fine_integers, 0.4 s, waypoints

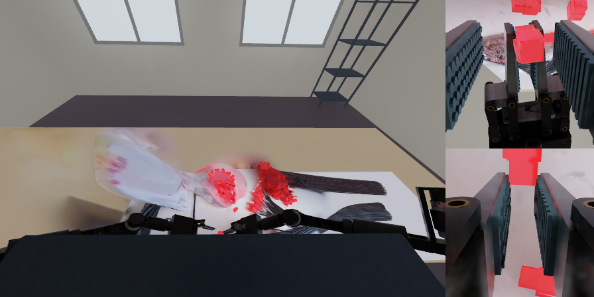R 301 -32 65, 0 70 -72, 99 -10 -10, 13. L 299 40 90, -1 -83 -56, 100 -4 4, 38. Base. Camera 105 -2 893, 70 -2 -72, -1 -100 2
30126,-3221,6474,-18748,-16220,-6556,1334,29927,3978,9046,16758,15763,-8522,3819,0,0,0

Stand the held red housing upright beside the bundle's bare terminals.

29943,-3506,6636,-18008,-16809,-7049,1009,30111,3899,8998,16639,15671,-8629,3729,1,-17,-7
